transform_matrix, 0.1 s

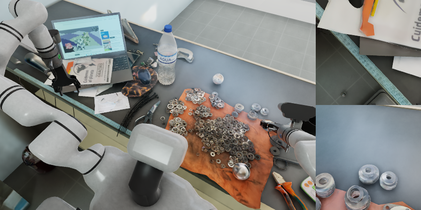R 504 -267 18, 68 20 -71, 29 -96 0, 47. L 208 496 102, 0 0 -100, 71 -71 0, 62. Camera -98 -88 711, 54 30 -79, 48 -88 -1
right matrix: 0.678 0.286 0.677 0.504 0.204 -0.958 0.200 -0.267 0.706 0.002 -0.708 0.018; gripper: 0.047
left matrix: 0.708 0.706 -0.003 0.208 0.706 -0.708 -0.003 0.496 -0.004 0.000 -1.000 0.102; gripper: 0.062

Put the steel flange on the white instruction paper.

right matrix: 0.679 0.277 0.680 0.505 0.197 -0.961 0.195 -0.268 0.707 0.002 -0.707 0.020; gripper: 0.003
left matrix: 0.708 0.707 -0.003 0.208 0.707 -0.708 -0.003 0.496 -0.004 0.000 -1.000 0.102
